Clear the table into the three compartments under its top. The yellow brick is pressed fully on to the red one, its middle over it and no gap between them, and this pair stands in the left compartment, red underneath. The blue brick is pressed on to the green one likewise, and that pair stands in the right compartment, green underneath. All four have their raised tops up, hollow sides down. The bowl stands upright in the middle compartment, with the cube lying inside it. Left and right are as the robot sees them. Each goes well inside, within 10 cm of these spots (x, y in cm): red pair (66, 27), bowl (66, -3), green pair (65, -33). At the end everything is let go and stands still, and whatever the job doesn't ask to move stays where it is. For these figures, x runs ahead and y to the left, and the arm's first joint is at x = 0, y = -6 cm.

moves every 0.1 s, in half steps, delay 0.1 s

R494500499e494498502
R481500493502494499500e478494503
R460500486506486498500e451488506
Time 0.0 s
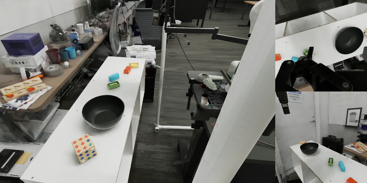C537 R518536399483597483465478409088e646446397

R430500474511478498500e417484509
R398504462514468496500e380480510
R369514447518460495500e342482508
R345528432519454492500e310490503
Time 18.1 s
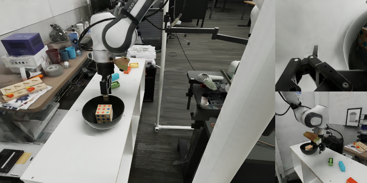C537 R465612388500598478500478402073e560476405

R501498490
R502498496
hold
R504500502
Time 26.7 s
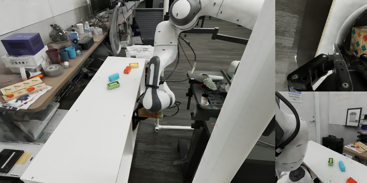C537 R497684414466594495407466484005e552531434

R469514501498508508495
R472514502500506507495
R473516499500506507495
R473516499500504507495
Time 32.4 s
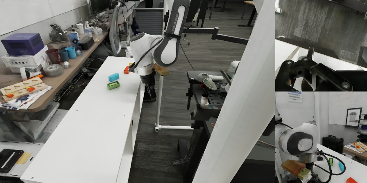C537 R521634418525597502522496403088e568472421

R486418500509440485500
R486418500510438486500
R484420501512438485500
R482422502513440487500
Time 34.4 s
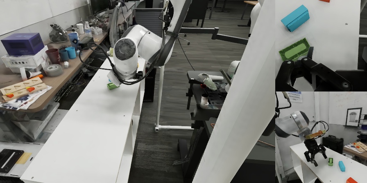C537 R486609425495574567600502505088e565470404

R430498499515456497500
R437500496511460498500
R441502494509464499500
R445502493509464499500
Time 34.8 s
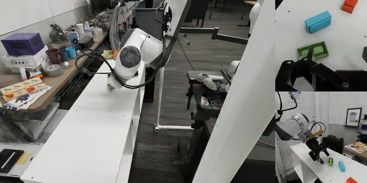C537 R477608427480568571597501526088e563472402

R458502491506474498500
R465504490503478498500
R466504489503480498500
R463502488503478501500
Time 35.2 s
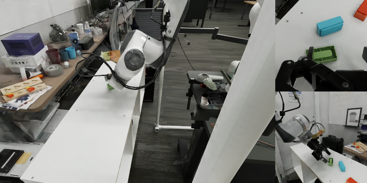C537 R472608428471564571593501537088e563473402

R466502489503480501500
R471504488502484499500
R473504489502486499500
R472504487500486500500
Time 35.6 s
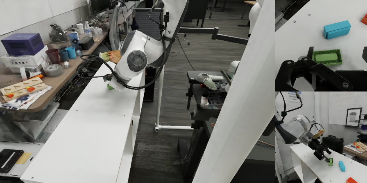C537 R469607428466562570590500544088e562473402

R472504487500484500500
R475504488500486500500
R480504487500490500500
R484506487498492501500
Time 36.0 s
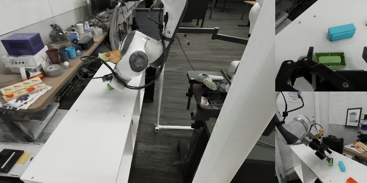C537 R467607428462561569587499549088e562474402

R486506486
R487506484
R488506486
R490504488
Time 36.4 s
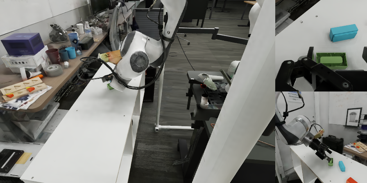C537 R466607428460561568586499551088e562474402

R493502493
R497502495
hold
hold
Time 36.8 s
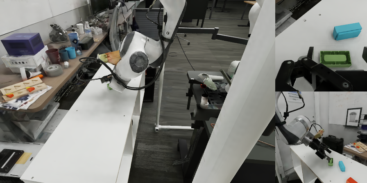C537 R465608426459561567586500552088e561474401

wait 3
R499510503
R498520504
R499530506
R498538504
R497538502
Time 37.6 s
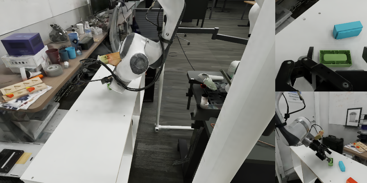C537 R465610427459561567586500552088e560476401

R496534501
R496528501
R494524499
R494516499
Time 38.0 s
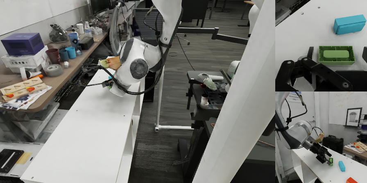C537 R465615427459562567586500552088e558479401

R497514499
R497514499
R497512499
R497514499
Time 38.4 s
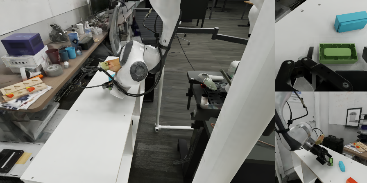C537 R465618427459562567586500552088e557481401

R497510499
R497506499
hold
hold
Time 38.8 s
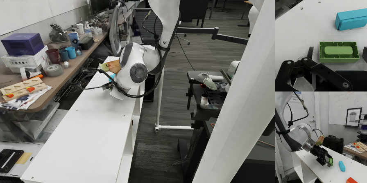C537 R465619427459562567586500552088e556482401

hold
hold
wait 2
R501500502500502500460
R501500502500502500460
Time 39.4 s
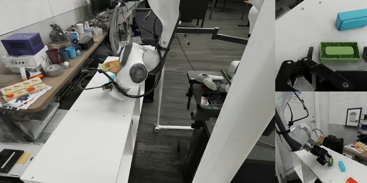C537 R465619427459562567586500552087e556482401

R501498502500502500460
R503498501500502500460
R503498501500500500460
R503500501500500500460
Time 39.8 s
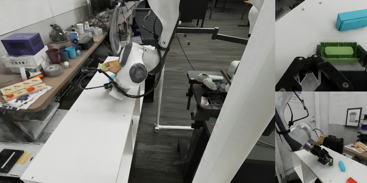C537 R464619427459561567586501552064e556482401

R503484501495502496460
R504470499491502494490
R504454495480504487490
R506440494472506480490
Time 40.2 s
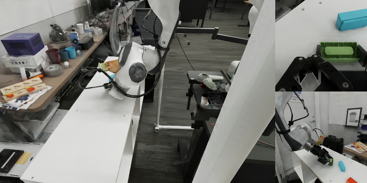C537 R464618427460563567586501551064e556481401

R505444489463508477490
R508456483457508475490
R510474475454508473490
R509488470451506473490
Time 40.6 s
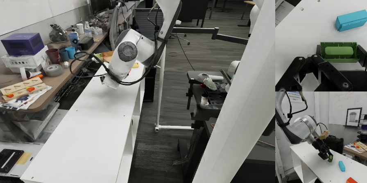C537 R464613425470577557589501545064e560477406

R506496465449506474490
R503496465447506475490
R500496464446506476490
R496500462445506479490
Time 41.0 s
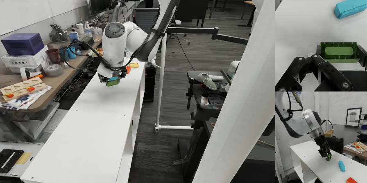C537 R465612421484591538592500539064e562476413

R496504462445506479490
R496506462445506479490
R498506461447506478490
R497504459445506479490
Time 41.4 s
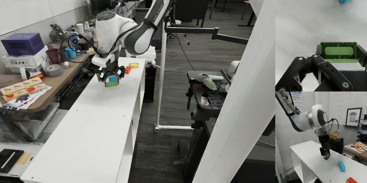C537 R465612417494599514594501533064e563478423

R496502457444504480490
R495500456442504481490
R493496457440504482490
R491494458439506483490
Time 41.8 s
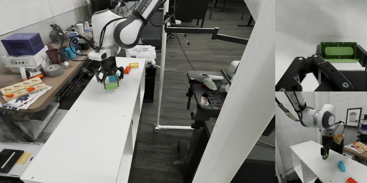C537 R466614412504599490596499527064e563484432

R490492456438506486490
R489490454439506488490
R489492457440504489490
R490494459442504493490
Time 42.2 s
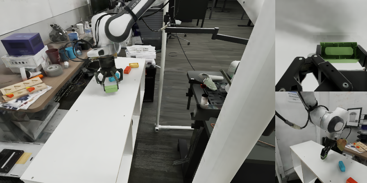C537 R466615408510593465598498521064e563493440

R488498467452502496490
R488500474460500498490
R490498481468498499490
R491492482474496500490
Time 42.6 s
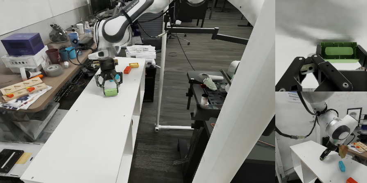C537 R466619405512585448598497517064e562502445

R490486485481496503490
R493490486483494504490
R496494486485494503490
R497498488485494503490
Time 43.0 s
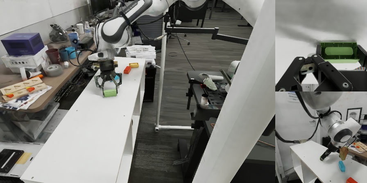C537 R465620405512582444599497517064e562506446

R498502487488494503490
R498502487488496503490
R498502487489496505490
R498502487491496504490
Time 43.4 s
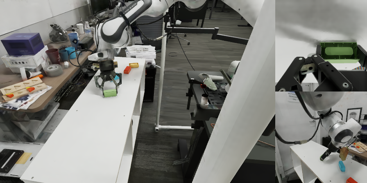C537 R465620404512581443599497517064e562507446

R498502487491494504490
R498502487491494504490
R498502487491494504490
R498502487491494504490
R498502487491494504490
R498502487491494504490
R498502487491496504490
R498502487491496504490
R498502487491496504490
R498502487491496504490
R498502487491496504524
R498500487491496504524
R498500487491496504524
R498498489491496504518
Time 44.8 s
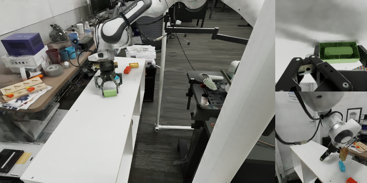C537 R465620404513580442598497517075e562507446

R493476500501498504508
R491454508512500504500
R495448511528500506500
R499444513542502506500
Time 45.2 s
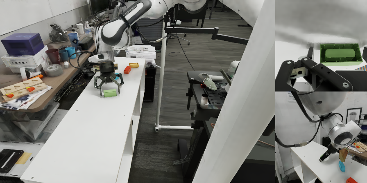C537 R464621403512580441598498517088e561508446

R508454512557500506500
R515466512565500508500
R520476516569498507500
R522480519570500509500
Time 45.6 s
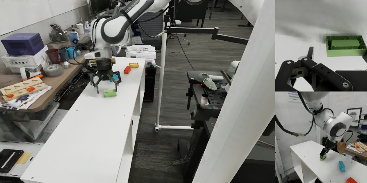C537 R462617403508591459599499516088e561499441

R523478523569500510500
R522476526570500511500
R520472527568500513500
R518470527566502514500
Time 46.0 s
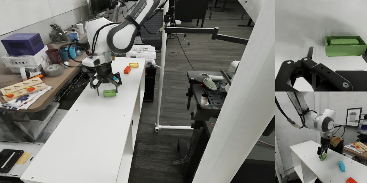C537 R463619403505599488599497517088e558490428

R514468524565502515500
R513466523565502515500
R510466522563500516500
R510466522563500516500
